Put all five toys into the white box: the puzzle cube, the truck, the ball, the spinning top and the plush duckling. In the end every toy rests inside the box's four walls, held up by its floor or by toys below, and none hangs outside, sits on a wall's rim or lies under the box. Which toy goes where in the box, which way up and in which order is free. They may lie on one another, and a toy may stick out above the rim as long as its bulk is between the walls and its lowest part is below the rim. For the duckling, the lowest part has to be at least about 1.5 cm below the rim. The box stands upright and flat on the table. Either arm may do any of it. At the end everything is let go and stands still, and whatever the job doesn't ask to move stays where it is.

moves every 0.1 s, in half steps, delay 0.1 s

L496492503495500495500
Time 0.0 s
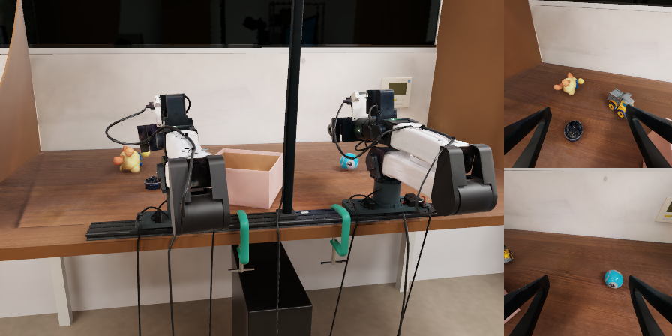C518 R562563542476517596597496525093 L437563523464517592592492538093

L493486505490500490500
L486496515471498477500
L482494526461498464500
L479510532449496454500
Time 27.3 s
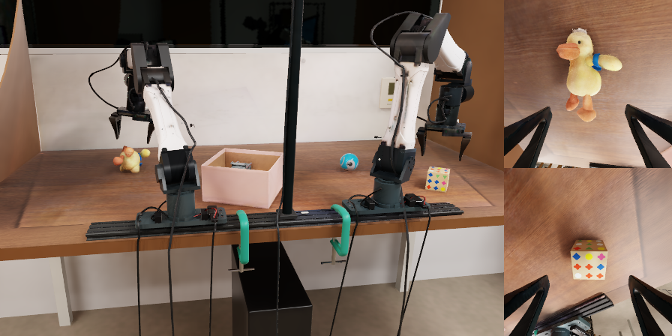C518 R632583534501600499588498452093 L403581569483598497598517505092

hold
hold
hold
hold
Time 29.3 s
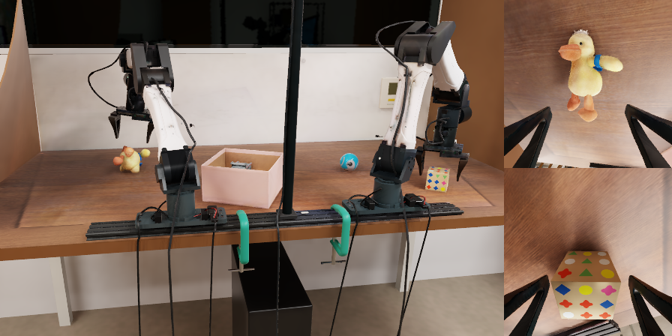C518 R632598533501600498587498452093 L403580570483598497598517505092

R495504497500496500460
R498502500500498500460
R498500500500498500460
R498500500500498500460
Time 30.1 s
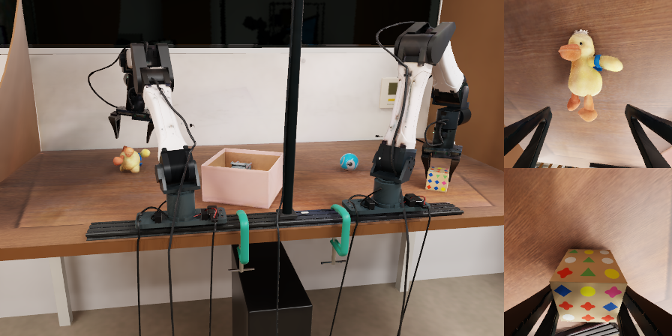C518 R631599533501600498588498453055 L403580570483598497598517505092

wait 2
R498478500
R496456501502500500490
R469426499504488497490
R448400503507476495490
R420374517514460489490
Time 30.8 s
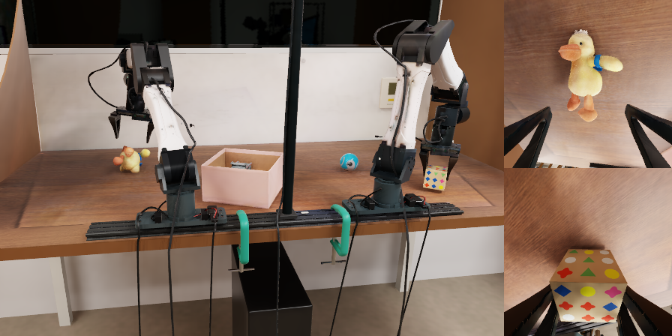C518 R627595530498600495590500456055 L403580570483598497598517505092

R398368521514450487490
R379378514513444492490
R369390508511442494490
R361402505513442496490
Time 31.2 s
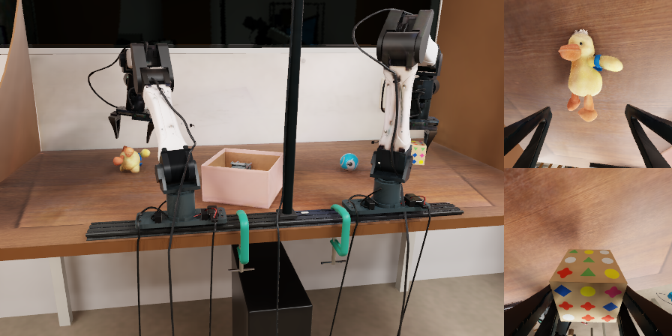C518 R606577530501600497599499485055 L403580570483598497598517505092

R354410504513442496490
R346426502512444498490
R342438500510448500490
R338450495509450503490
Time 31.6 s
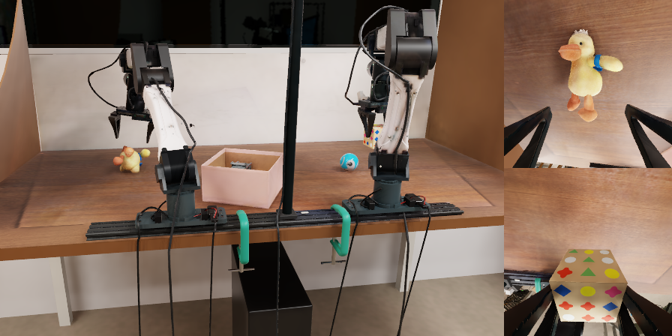C518 R579566528502600499596498528055 L403580570483598497598517505092

R334454492509452503490
R331466490507452503490
R331476488503452504490
R331486488503452504490
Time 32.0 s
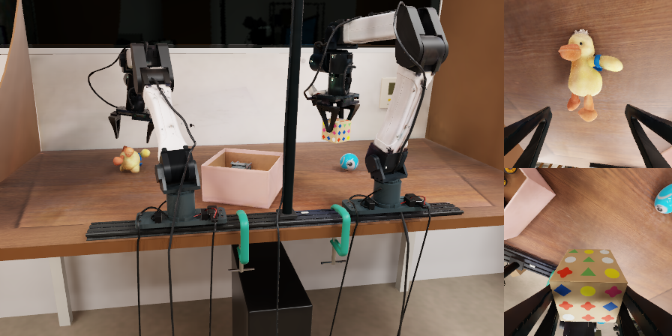C518 R550562525502600501578498563055 L403580570483598497598517505092

R329492488505450505490
R331504490505450507490
R340512491503450506490
R362514493503456504490
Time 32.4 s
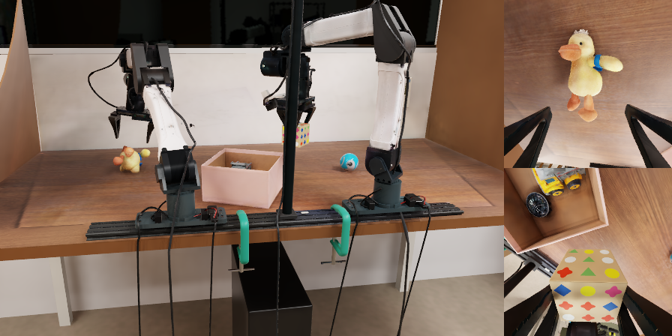C518 R523565522502600501553498585055 L403580570483598497598517505092

R381514493503458506490
R417510493501468504490
R444506492501476504490
R467496496501486504490
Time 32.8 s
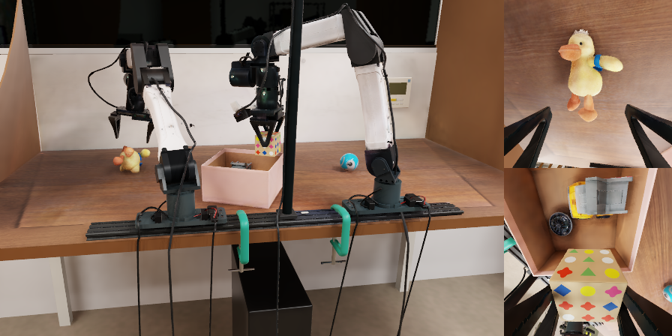C518 R507571520504600500534498594055 L403580570483598497598517505092

R475488498501492506490
R478482502503496508490
R478482502503498508490
R480482502503500508490
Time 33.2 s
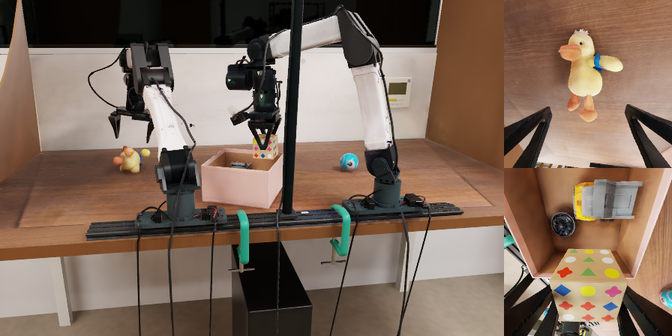C518 R506572519505600500529499596055 L403580570483598497598517505092

R480482502503500508490
R484486501
R490492500
R496496499
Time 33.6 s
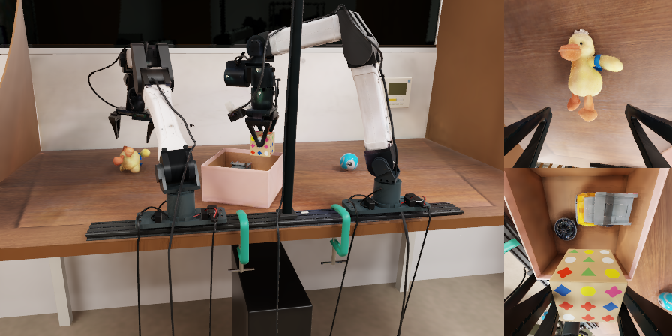C518 R503570520502600501528498596055 L403580570483598497598517505092

hold
hold
hold
R509528503497500496490
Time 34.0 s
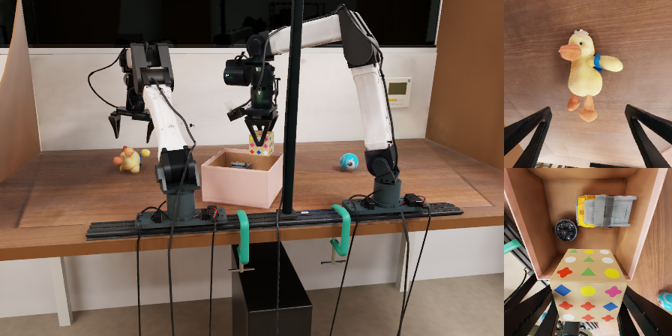C518 R503569520501600502529498596055 L403580570483598497598517505092

R517558505494498491490
R523586504494496489490
R529602501494496489490
R527600501494496491490
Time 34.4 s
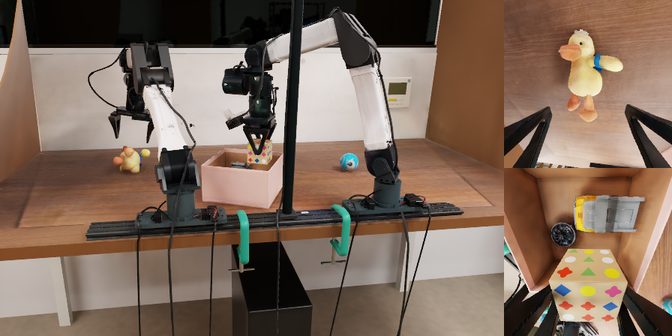C518 R502577520501600502528498596055 L403580570483598497598517505092

R528598499495498493490
R526590499495500493490
R528582497495500493490
R517556503497500496490
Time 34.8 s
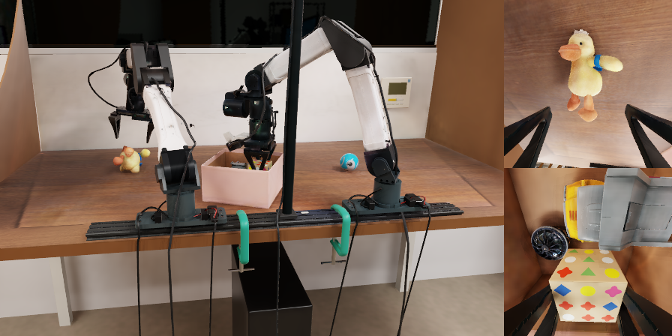C518 R502592520502600502527498596055 L403580570483598497598517505092

R510536508500500500490
R512520508
R519516503
R524516500497500494490
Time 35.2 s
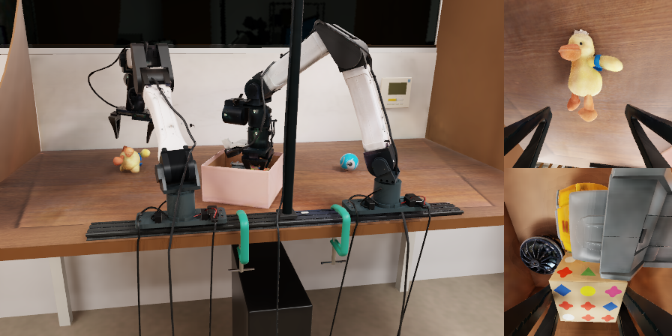C518 R500596521499600503527497596055 L403580570483598497598517505092

R523514502497500494490
R521514502497500494514
R521514502497500494514
R518512501497498494512
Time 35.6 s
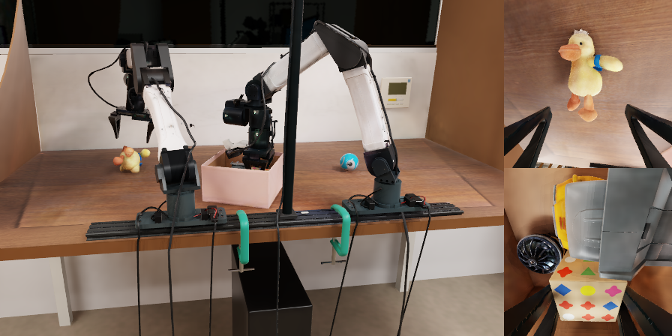C518 R501597521500600502528498596061 L403580570483598497598517505092

R512508500
R506504499
R504502499
R504502497
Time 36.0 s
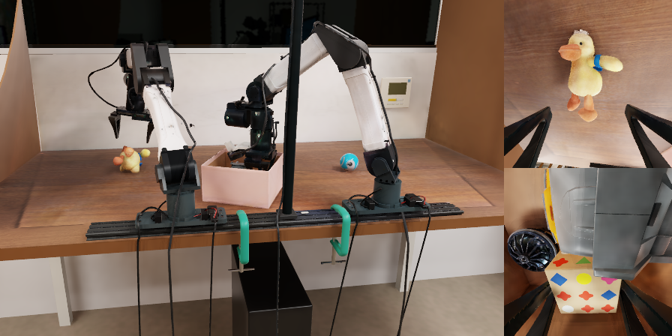C518 R503598522501600502527498596067 L403580570483598497598517505092

R504502497
hold
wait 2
R491470506501502504500
R482440511503502508500
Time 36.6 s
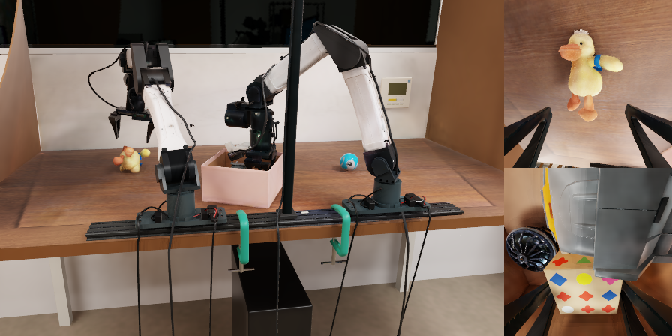C518 R503598521502600501527498596067 L403580570483598497598517505092

R478402512506502511500
R474372515509500515500
R482348515509504517526
R485334519509506519526
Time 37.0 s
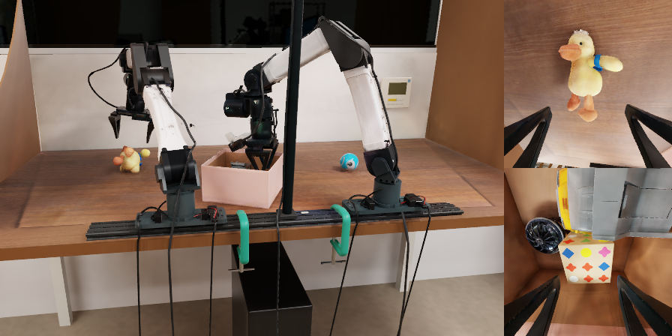C518 R504587521506600499527499596074 L403580570483598497598517505092

R520358533509526515512
R553388547506544511500
R592428571506568509500
R608450590508584511500
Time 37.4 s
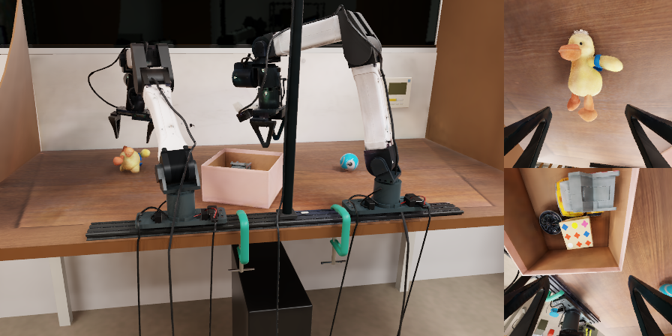C518 R511570527505600499540499592093 L403580570483598497598517505092

R623486594507592507500
R628514588505594503500
R622524592507592505500
R618518600512592508500
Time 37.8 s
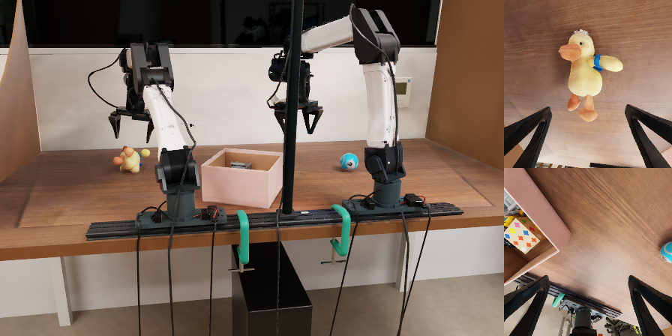C518 R533570543504600498579498562093 L403580570483598497598517505092

R620518600511592506500
R623526595507594505500
R620540588502590502500
R615544587500586502500
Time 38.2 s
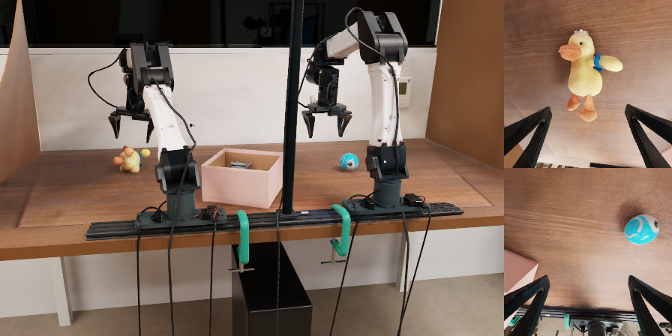C518 R555576561502600500599498515093 L403580570483598497598517505092

R594532580504576501500
R579520577509566503500
R552510553508550501500
R537506536504538501500
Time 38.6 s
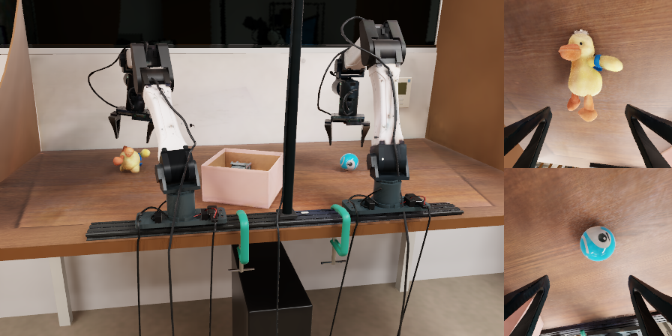C518 R573585571502600496597497476093 L403580570483598497598517505092

R517498525506524501500
R506490523508514501500
R498486521508508501500
R498486521508506501500
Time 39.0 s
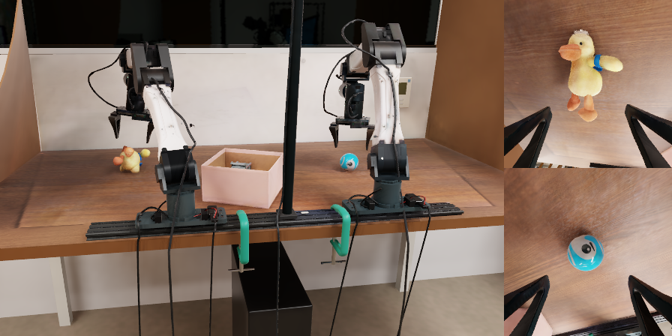C518 R576587572502600494594496465093 L403580570483598497598517505092

R498486521508504501500
R498486521508504501500
R497488517506504501500
R498492511
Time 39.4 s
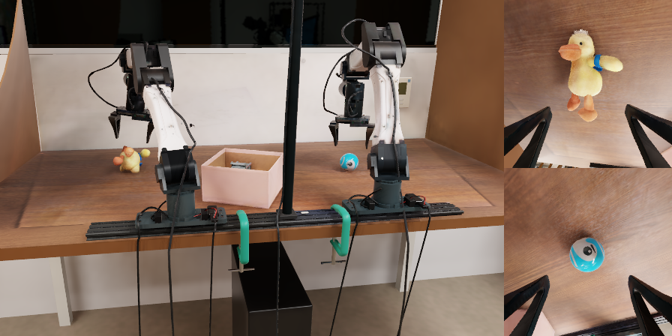C518 R576586574502600496593497464093 L403580570483598497598517505092

R497496507
hold
hold
hold
